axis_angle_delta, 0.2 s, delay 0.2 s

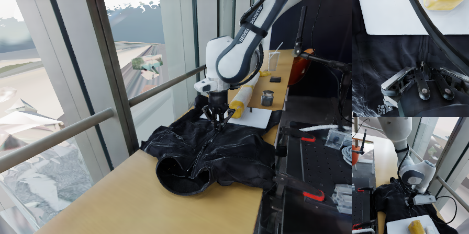R 591 -44 33, -1 0 -100, -100 -2 1, 18. Camera 347 563 407, 55 -72 -44, -82 -56 -10

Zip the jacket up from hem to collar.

position: -0.4 6.9 0.3; rotation: 0.34 -0.78 0.53 0.5; gripper: 0.0
